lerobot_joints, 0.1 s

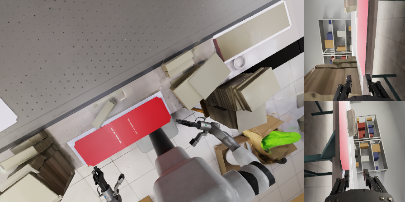R joints -58 26 1 -97 -101 -29 -60, 139 -154 36, 65 76 -1, 6 -3 100, 30. L joints 61 14 -25 -79 81 -33 65, 123 431 16, 100 -6 -3, -3 -8 -100, 31. Camera 522 8 810, -23 -9 -97, -44 -88 19
{"right_j1.pos": -58.2, "right_j2.pos": 26.4, "right_j3.pos": 1.4, "right_j4.pos": -96.6, "right_j5.pos": -101.4, "right_j6.pos": -29.0, "right_j7.pos": -59.6, "right_grip.pos": 41, "left_j1.pos": 60.8, "left_j2.pos": 14.1, "left_j3.pos": -24.9, "left_j4.pos": -78.9, "left_j5.pos": 80.8, "left_j6.pos": -32.5, "left_j7.pos": 64.6, "left_grip.pos": 42}

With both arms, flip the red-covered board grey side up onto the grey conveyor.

{"right_j1.pos": -53.9, "right_j2.pos": 26.3, "right_j3.pos": -1.0, "right_j4.pos": -92.5, "right_j5.pos": -103.9, "right_j6.pos": -28.0, "right_j7.pos": -61.4, "right_grip.pos": 41, "left_j1.pos": 58.4, "left_j2.pos": 14.9, "left_j3.pos": -24.1, "left_j4.pos": -75.6, "left_j5.pos": 83.1, "left_j6.pos": -30.8, "left_j7.pos": 67.4, "left_grip.pos": 41}
